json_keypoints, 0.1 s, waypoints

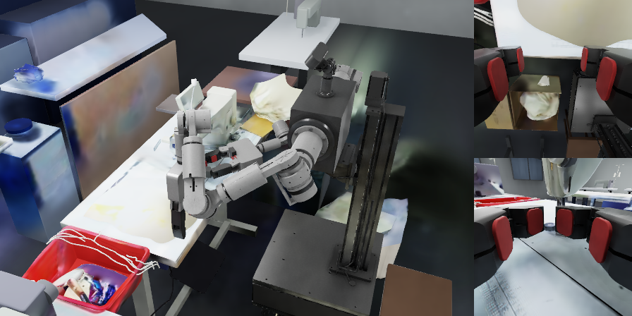R 514 72 191, 70 70 -10, 71 -71 -1, 3. L 387 431 210, 2 0 -100, -1 -100 0, 106. Camera -253 1516 1363, 31 -77 -56, -93 -37 0
{"right": {"points": [429.0, -12.9, 202.4, 505.5, 79.6, 190.7, 521.6, 63.5, 190.5]}, "left": {"points": [385.2, 431.4, 330.3, 386.2, 368.4, 210.3, 388.0, 494.4, 210.4]}}

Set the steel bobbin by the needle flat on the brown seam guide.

{"right": {"points": [435.6, -11.4, 198.5, 512.1, 80.7, 186.0, 526.4, 66.7, 186.0]}, "left": {"points": [386.0, 431.3, 332.0, 387.1, 368.2, 212.0, 388.9, 494.2, 212.0]}}
